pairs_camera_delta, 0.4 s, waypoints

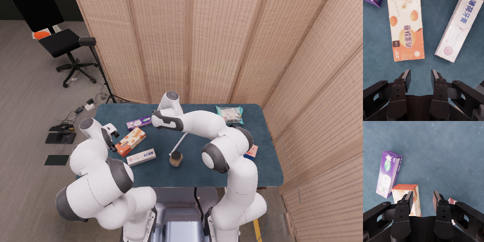R -157 16 1258, -33 46 82, 68 72 -13, 33. L -429 169 1173, 7 48 88, 72 59 -38, 34. Camera 1243, 2 -57 -82

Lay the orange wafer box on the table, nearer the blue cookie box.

R: position x=-109 y=-13 z=+87 rotation rx=+1.2 ry=-3.2 rz=-2.7 grip=+1 | L: position x=-38 y=+25 z=+50 rotation rx=+0.7 ry=-1.8 rz=-3.9
